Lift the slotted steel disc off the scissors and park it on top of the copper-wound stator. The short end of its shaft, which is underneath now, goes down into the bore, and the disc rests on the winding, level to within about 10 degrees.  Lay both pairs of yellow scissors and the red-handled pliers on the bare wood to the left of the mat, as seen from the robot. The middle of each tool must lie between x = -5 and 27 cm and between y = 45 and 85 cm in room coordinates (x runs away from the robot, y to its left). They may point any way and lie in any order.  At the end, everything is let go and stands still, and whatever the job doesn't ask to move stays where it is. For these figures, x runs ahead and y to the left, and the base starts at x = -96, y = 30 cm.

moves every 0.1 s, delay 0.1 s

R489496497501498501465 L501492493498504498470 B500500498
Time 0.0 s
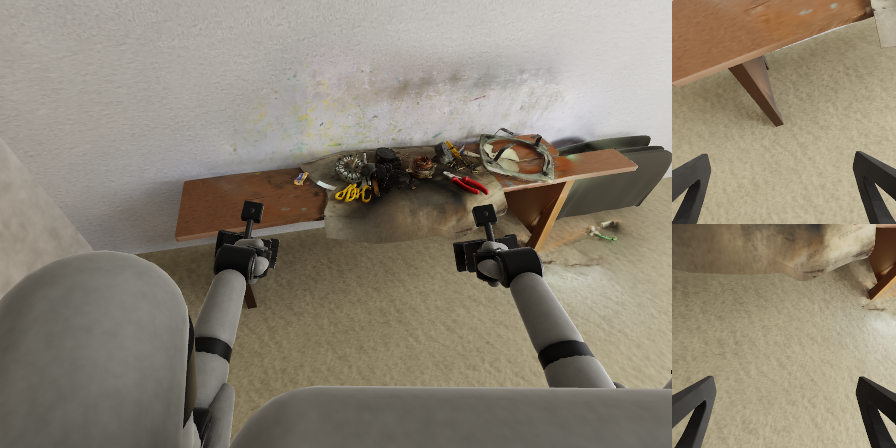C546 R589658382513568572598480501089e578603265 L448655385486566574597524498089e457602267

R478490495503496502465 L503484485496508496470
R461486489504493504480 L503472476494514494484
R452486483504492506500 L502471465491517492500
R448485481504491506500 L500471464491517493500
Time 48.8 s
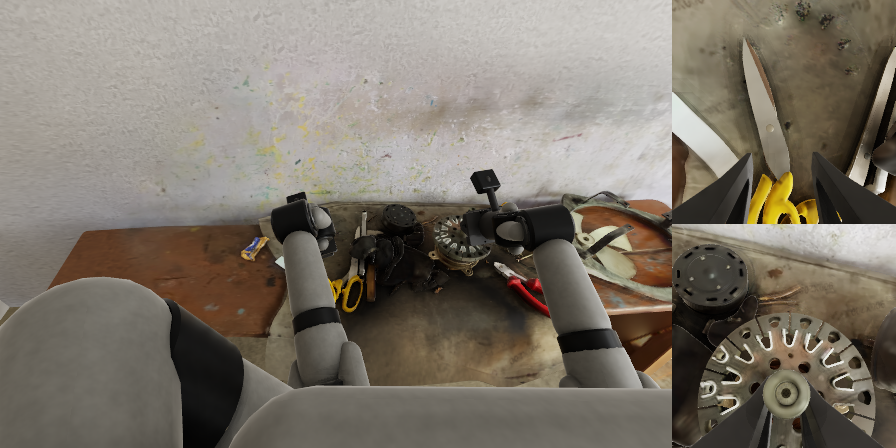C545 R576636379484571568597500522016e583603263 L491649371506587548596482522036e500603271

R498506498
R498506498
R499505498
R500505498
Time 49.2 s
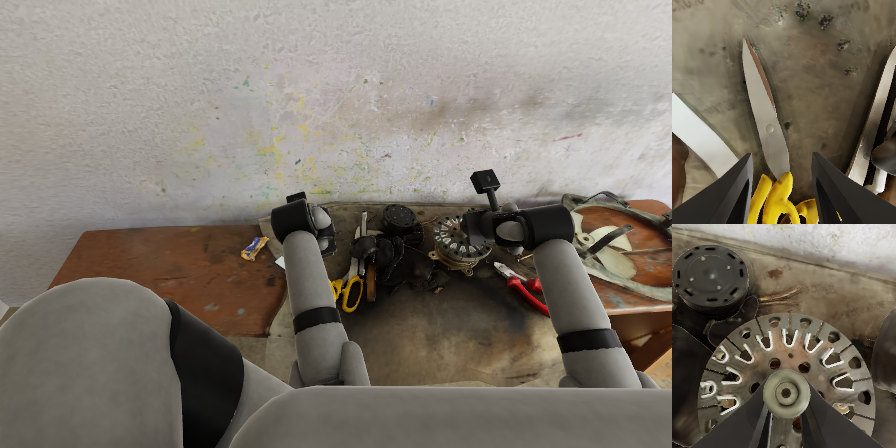C545 R576636379484571569597500522016e583603263 L491648371506587549596482522036e501603271

R500505498
R500505498
R501504498
R500504498
R500504498
R500503499
R500503499
R500502499
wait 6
R500501500500500500529 L501510501
R500501500500500500529 L502519502
R500501500500500500524 L501524501
R500502499500500500505 L500525500500499500500
R500502499 L499522501
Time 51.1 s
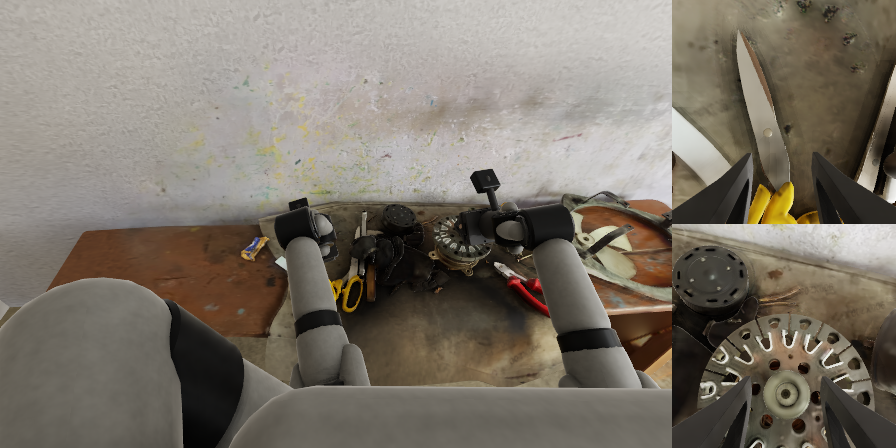C545 R576636379484571569597500522044e583603263 L491654371506587549596481522037e501603271

R500502499 L500522499
R503492490 L500517499
R505482480 L499513499
R511475471500500499540 L498509500500500501463
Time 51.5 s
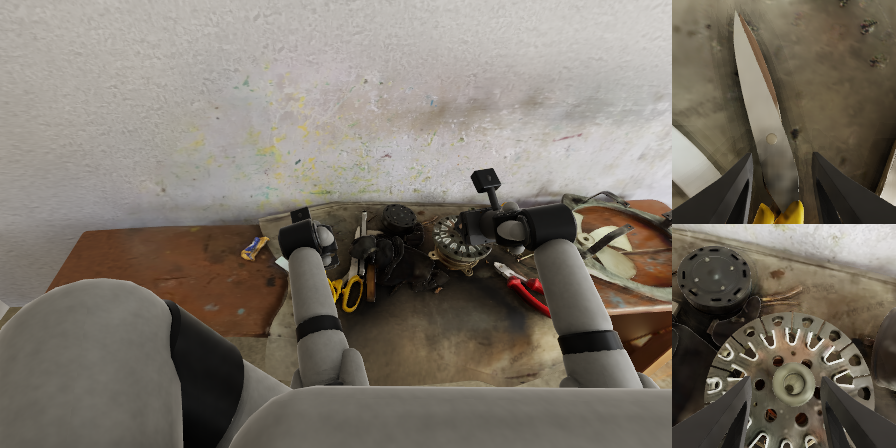C545 R575633377484571569597500522044e583604261 L492660372506587549596481522037e500603270

R514475466499499499540 L498506500500500501463
R528489464498491499530 L498503500500500500478
R543503463498485499511 L498503500500500500478
R555522464496483497500 L499503500500500500478e504500500
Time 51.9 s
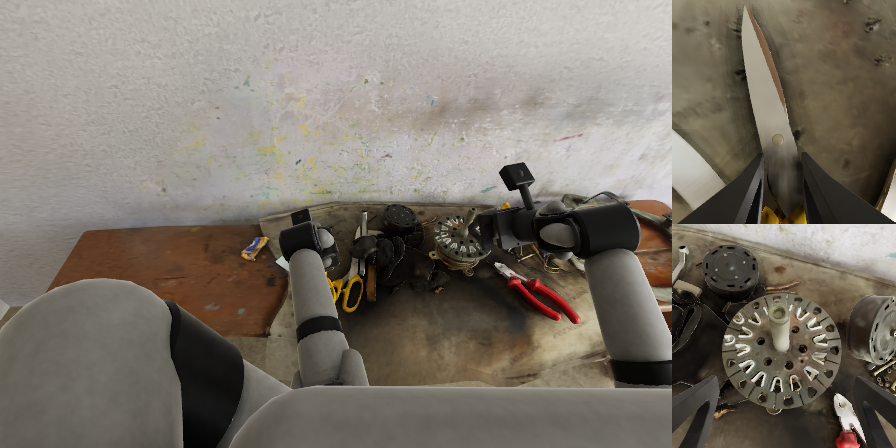C545 R584624365479570568596500530087e592602252 L492661372506587550596481522023e500603271

R548532466495481498500 L498503499e504500500
R542541475495484498500 L500503498
R538546482496486498500 L500503498
R527540489497488499500 L500497498
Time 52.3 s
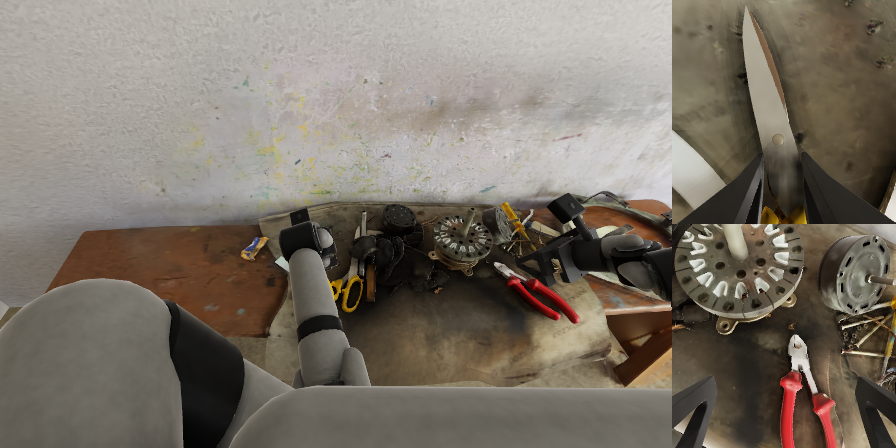C545 R603635354465573559586499551088e606594240 L491661372506586550596481522023e501603271

R524534491497491498500 L500491498
R514522495499493499500 L501490498
R511513498500496499500 L502488502
R505505500 L502489505
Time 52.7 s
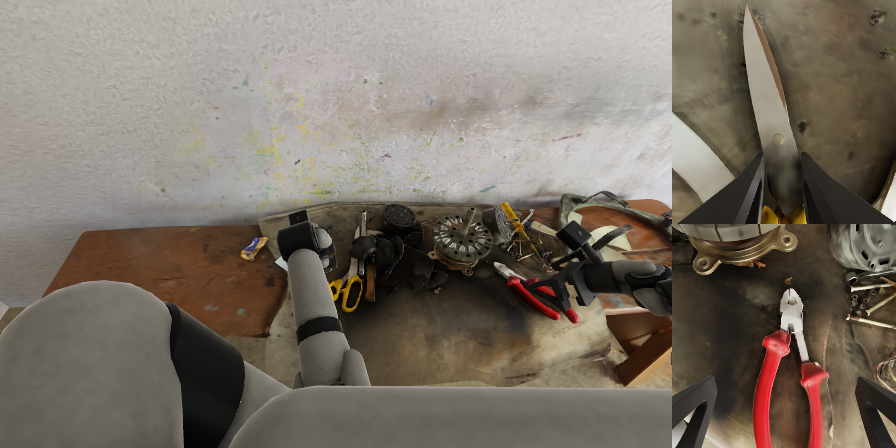C545 R611647351459574553579500561088e609592240 L491661370506587548596481522023e501603270

R502502500e505496502 L501491505
Re505496502 L501493505
L501493505
R502501501 L501493505
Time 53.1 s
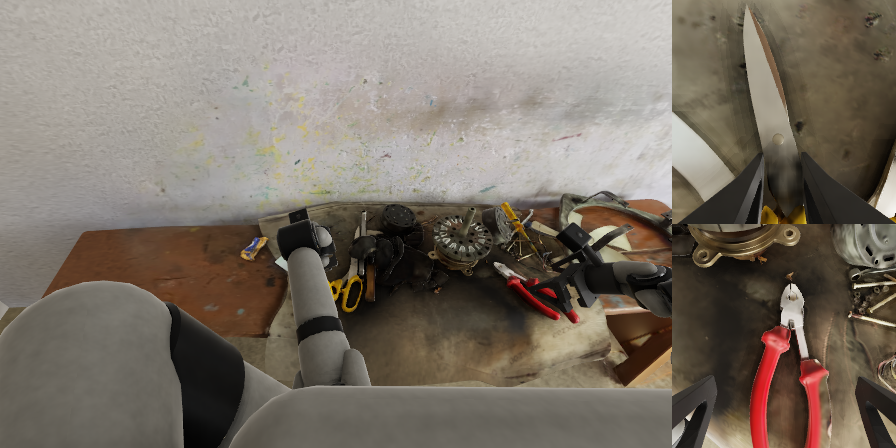C545 R612648350458575552578500562088e610590240 L491660370506587548596481522023e501603270

R502501500 L501493505
L501495504
L501498502
hold
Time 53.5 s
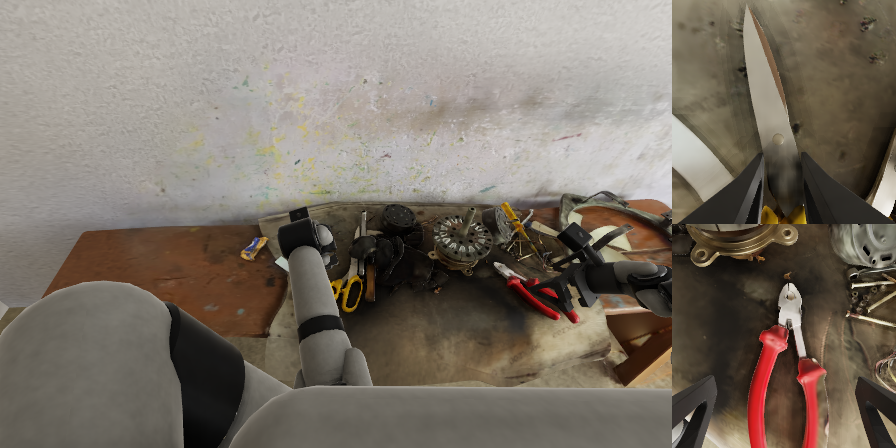C545 R612648351459575552578500562088e610590240 L491659371506587549596481522023e502603270

hold
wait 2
L495490501500500501490
L491480501
L480474503500501503490
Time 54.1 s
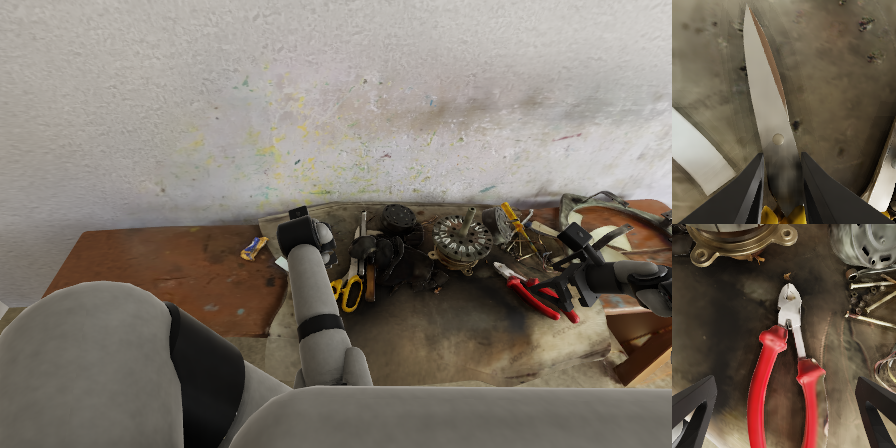C545 R612648351459575552578500562088e610590240 L491657370506588548596481523023e501603270

L471473505500502504490
L454482503501502504490
L441492500500501504490
L432499497499500505490
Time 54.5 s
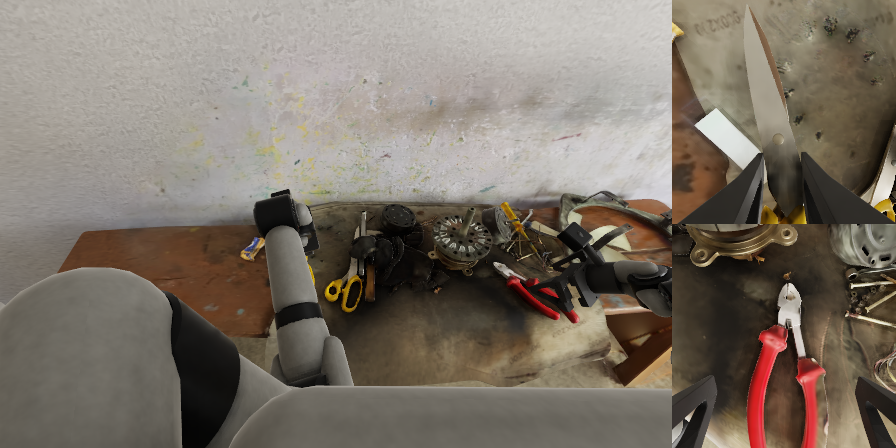C545 R612648351459575552578500562088e610590240 L478648371505588548597484520023e493603273

L434497499500501504490
L435496499500502504490
L433498498499501505490
L432501496498501504490
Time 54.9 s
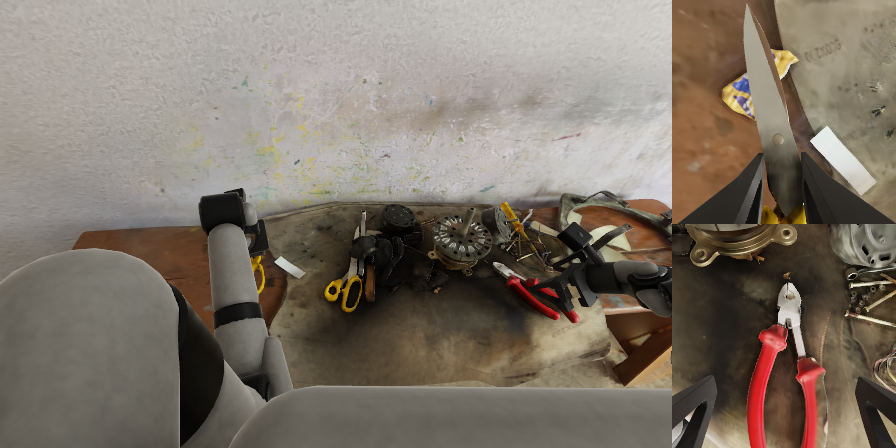C545 R612648351459575552578500562088e610590240 L453646371501588548597488519023e476603274

L433500497499501504490
L431499498500501505490
L432500497500501505490
L431501495500501504490
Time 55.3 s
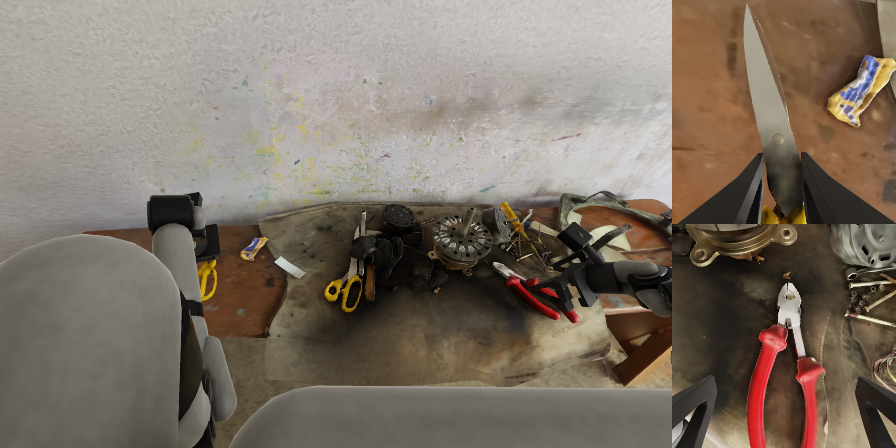C545 R612648351459575552578500562088e610590240 L428648369498589546598493517023e459599274

L430501495500501504490
L431501495500500504490
L433499495501500504490
L442499497501501503490
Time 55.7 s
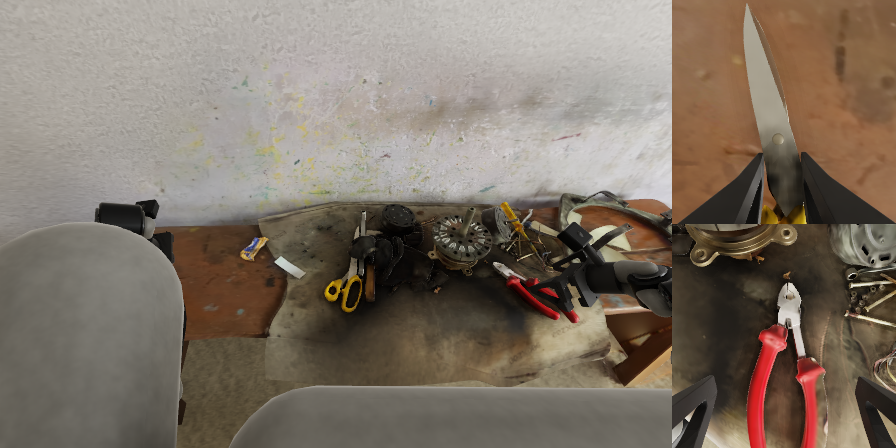C545 R612648351459575552578500562088e610590240 L403651366496589545599497516023e447592275

L449500497500500503490
L463504499
L473509501
L485516501
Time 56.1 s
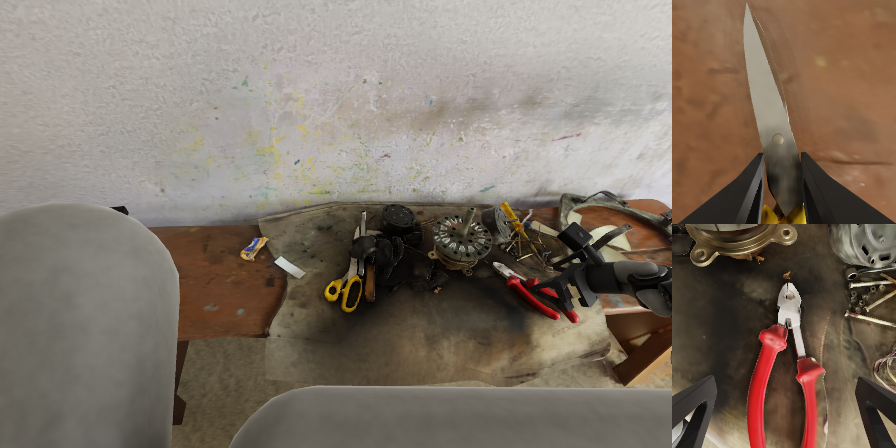C545 R612648351459575552578500562088e610590240 L387654365494589545599499515023e441583281

L492518502
L497514504
L501506508e500504505
R499502500 L497501508e498512497
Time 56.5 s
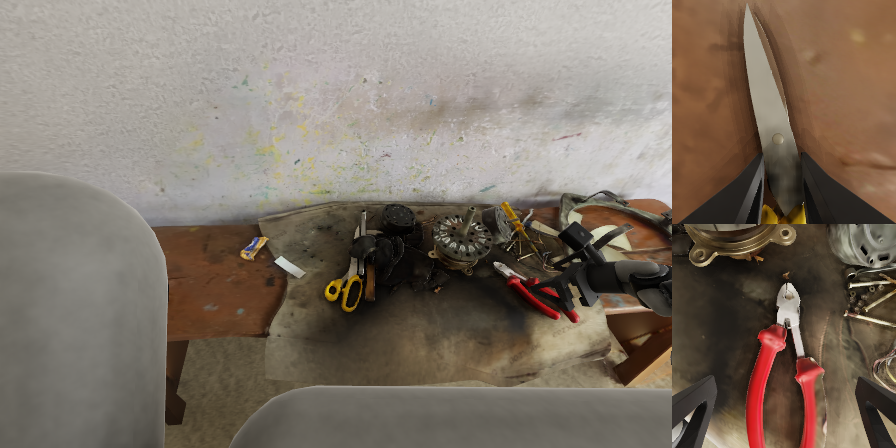C545 R613647351459575552578500562089e611590240 L384662364494590544599499515023e441574288

R497503499 L496503501
R498501499 L494502497
L494501496
R499498501 L495500497
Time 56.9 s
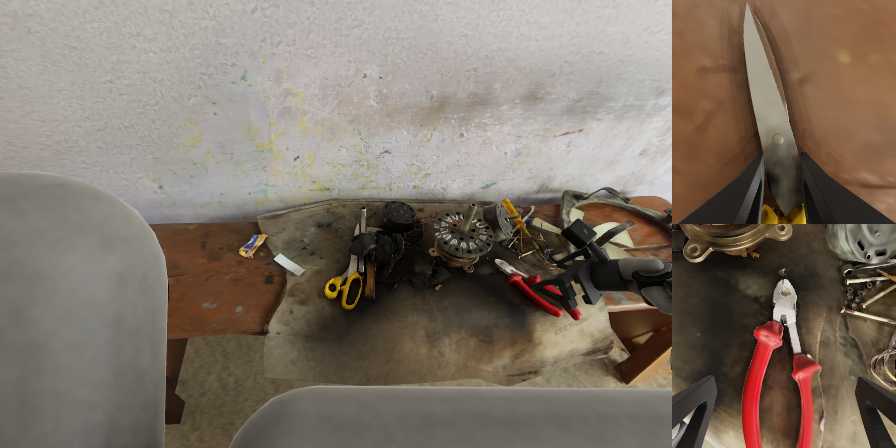C545 R608646348460575552579499562088e606590237 L381660363495589545599499515023e436574286

L495498499
L496499500
L498501499
L500502499
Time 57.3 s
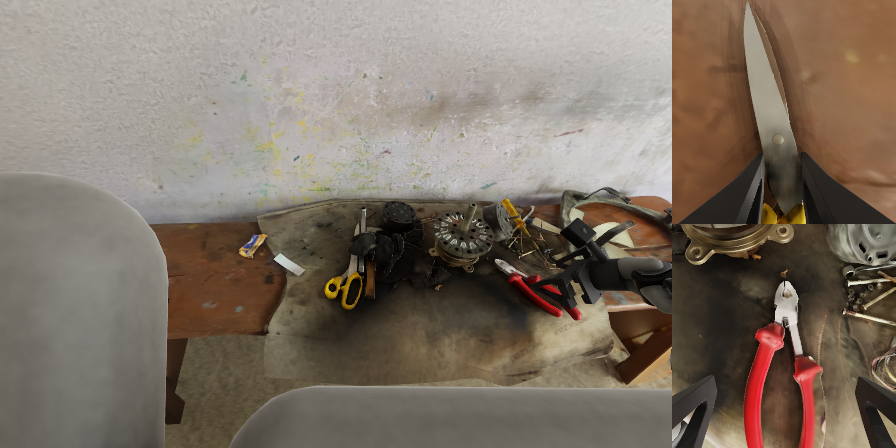C545 R608645348459575552579499562089e606590237 L379660363493589545599500515022e436574286

L500499503
L500499503
L500499502
Le500503497
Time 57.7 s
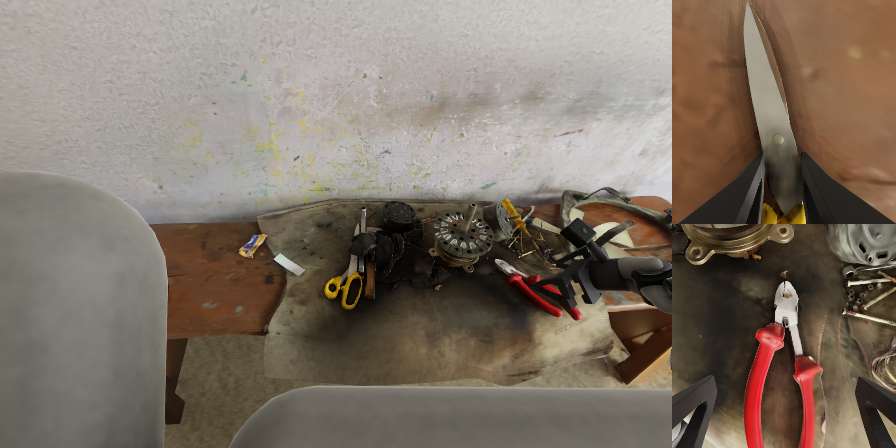C545 R608645348459575552579499562088e606589237 L379659363493589545599500515022e436573286

L502504498
L501503499
L501503498
L501503498
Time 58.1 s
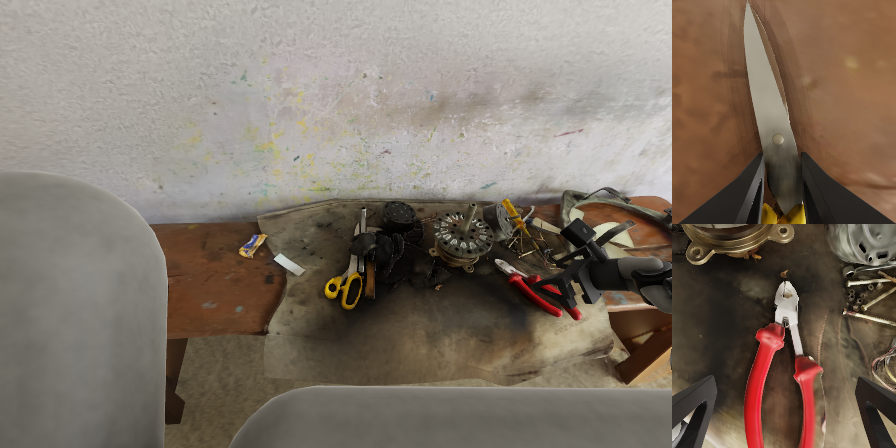C545 R608645348459575552578499562088e606589237 L379658364493589546599500515022e436574286

L501503499
hold
L501502500
L500498503
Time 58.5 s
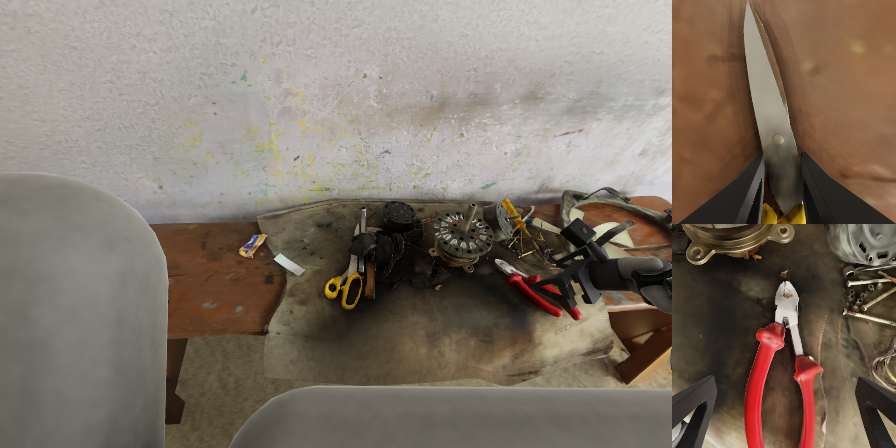C545 R608645348459575552578499562088e606589237 L379660362494589544599499516022e436574286

L500499502
hold
L500503498
L500503498
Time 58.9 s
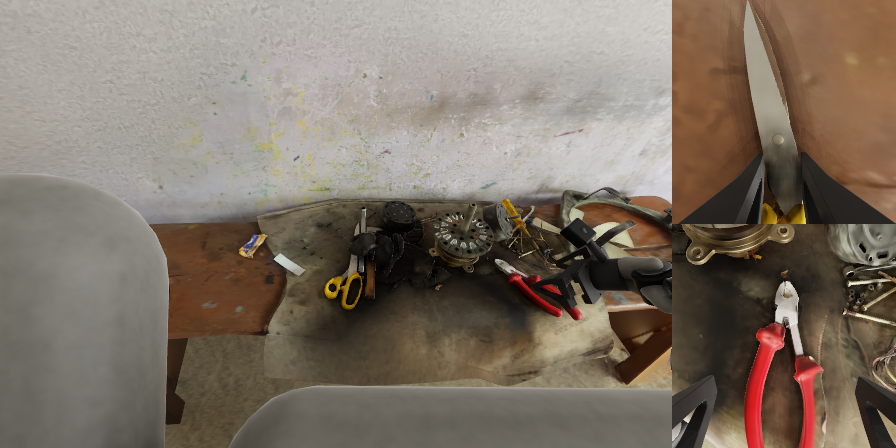C545 R608645348459575552578499562088e606589237 L379659363493589546599500515022e436574285

hold
hold
hold
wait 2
L500500501500501501522e500507495
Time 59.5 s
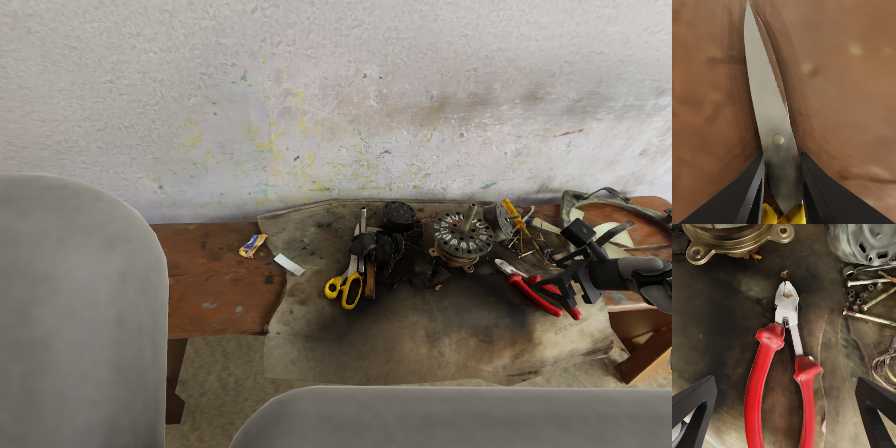C545 R608645348459575552578499562089e606589237 L379660362494589545599499516022e436574285

L500501501500501501522e500507495
L500503498500500500519
L501506495e499505496
L501504498
